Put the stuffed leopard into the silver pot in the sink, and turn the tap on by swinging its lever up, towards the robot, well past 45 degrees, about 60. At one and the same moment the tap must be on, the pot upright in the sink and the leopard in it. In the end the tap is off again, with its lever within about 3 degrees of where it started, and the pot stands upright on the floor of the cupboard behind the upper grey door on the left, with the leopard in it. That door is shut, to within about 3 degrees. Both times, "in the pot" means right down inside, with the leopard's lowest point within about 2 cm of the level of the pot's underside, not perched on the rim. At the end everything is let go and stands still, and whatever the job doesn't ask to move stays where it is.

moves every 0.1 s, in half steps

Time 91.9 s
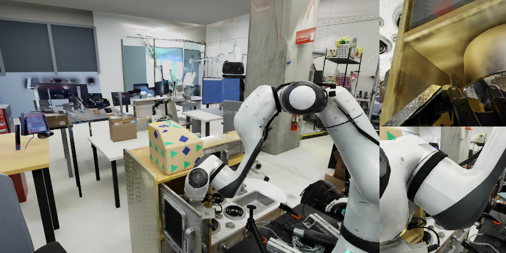C516 R502661475495574567400501492031e589529428

R501498502500500500508
hold
hold
R499496502
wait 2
R499496502
R499496502
R503478482501494502500
R505458463501486502500
R520438444498482499500
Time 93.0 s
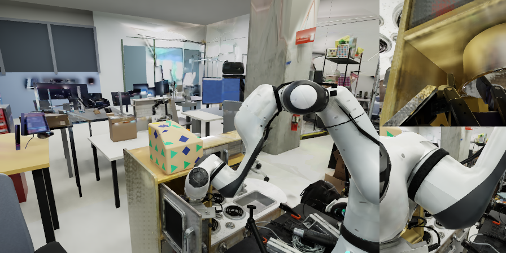C516 R502659474494574567401501490034e590528427

R536424428495480497500
R571412426490486495500
R599404428485492492500
R591384430483502499493
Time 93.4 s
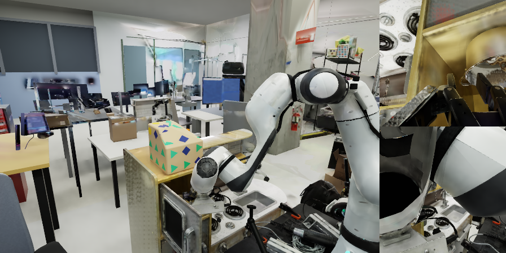C516 R509648464494578563401504485034e600518420

R572364434485510507493
R528352435491518517485
R495350437495524525491
R471362427495530525485
